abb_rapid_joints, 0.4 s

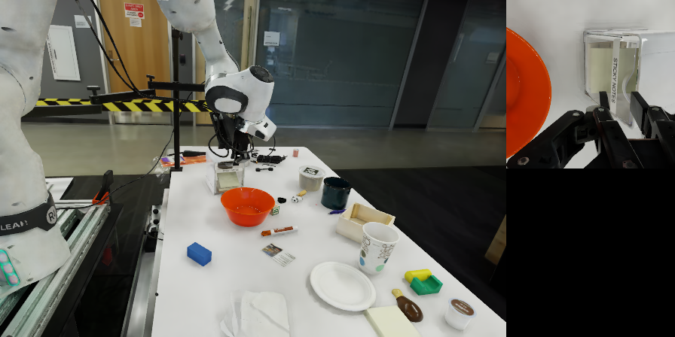R joints 9 23 26 -125 36 152 -12, 455 386 158, -11 46 -88, -21 86 47, 24. Camera 340 -513 514, 18 90 -39, 98 -16 8
MoveAbsJ [9.1,23.0,25.6,-125.2,36.1,152.0,-11.9], vmax, fine, tool0;
g_MoveTo 24.1;

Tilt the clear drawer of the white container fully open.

MoveAbsJ [10.4,26.3,26.0,-124.4,35.7,155.0,-11.4], vmax, fine, tool0;
g_MoveTo 24.3;
